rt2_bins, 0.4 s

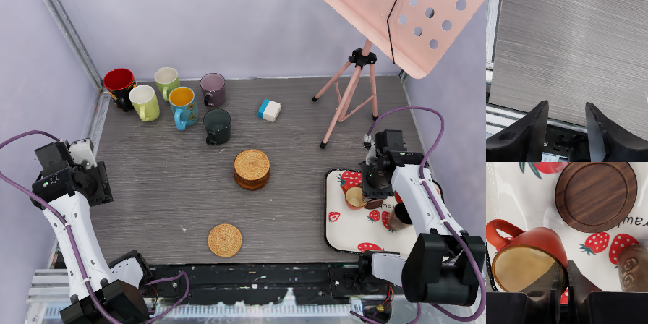R 212 -320 82, 28 -1 -96, -4 -100 0, 6. L 179 391 176, 48 13 -87, 27 -96 0, 38. Camera -172 10 951, 50 2 -86, -1 -100 -2

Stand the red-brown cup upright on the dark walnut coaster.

0 145 95 116 129 127 89 255 128 128 128 128 128 128 143
